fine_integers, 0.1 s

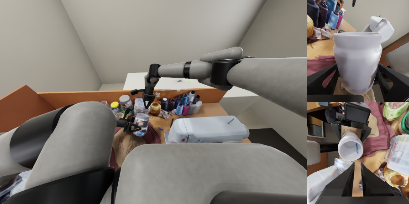R 434 104 227, -48 17 -86, 87 22 -44, 16. L 345 147 144, -7 -97 -22, -78 -8 62, 86. Base. Camera 63 62 653, 70 -1 -72, -1 -100 0
43414,10359,22669,-16806,-20165,2500,1614,34460,14721,14387,16216,-8387,5762,8615,0,0,0

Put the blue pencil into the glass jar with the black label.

43724,10194,22604,-15176,-21435,2324,1766,34466,14715,14390,16217,-8397,5779,4564,0,0,-1
